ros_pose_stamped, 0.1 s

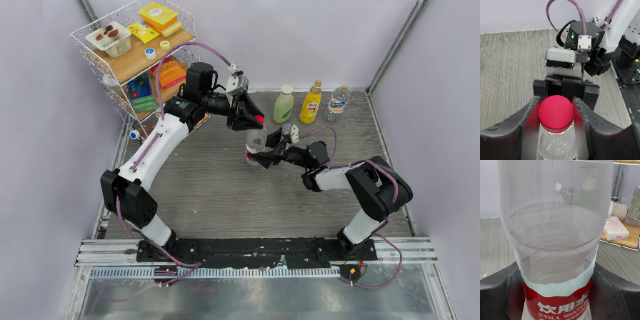R 291 3 220, 27 94 21, 96 -28 0, 52. L 290 -7 371, -11 -98 -14, -99 11 0, 31. Camera -180 43 959, 50 1 -87, 0 -100 -1
right_pose: {position: {x: 0.2910, y: 0.0028, z: 0.2204}, orientation: {x: -0.505, y: -0.377, z: -0.621, w: 0.467}}
right_gripper: {position: 0.0521}
left_pose: {position: {x: 0.2895, y: -0.0070, z: 0.3708}, orientation: {x: 0.505, y: -0.561, z: 0.438, w: 0.489}}
left_gripper: {position: 0.0308}

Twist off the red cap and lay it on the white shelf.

right_pose: {position: {x: 0.2909, y: 0.0028, z: 0.2204}, orientation: {x: -0.505, y: -0.377, z: -0.621, w: 0.467}}
right_gripper: {position: 0.0876}
left_gripper: {position: 0.0000}
